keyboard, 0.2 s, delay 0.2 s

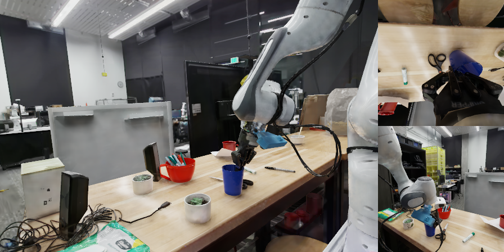R 177 255 722, -27 95 18, -77 -10 -63, 5. Camera 331, -1 10 99, 100 5 0

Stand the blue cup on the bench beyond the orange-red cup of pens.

> r2 x5
